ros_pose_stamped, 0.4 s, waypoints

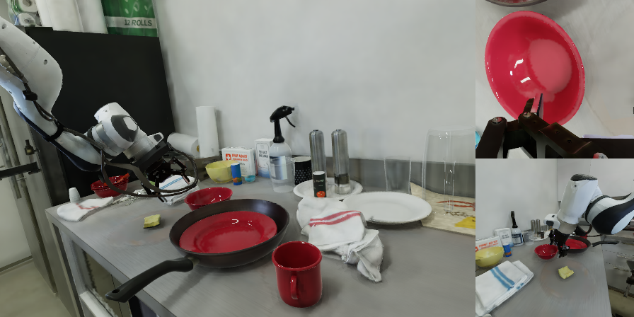R 665 171 90, 41 -22 -88, -78 42 -47, 85. Camera 205 -622 373, 67 71 -21, 70 -70 -14
pose: {position: {x: 0.6653, y: 0.1708, z: 0.0896}, orientation: {x: -0.499, y: 0.832, z: -0.208, w: 0.124}}
gripper: {position: 0.0852}

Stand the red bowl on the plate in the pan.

pose: {position: {x: 0.6751, y: 0.1641, z: 0.0667}, orientation: {x: -0.499, y: 0.832, z: -0.208, w: 0.124}}
gripper: {position: 0.0453}
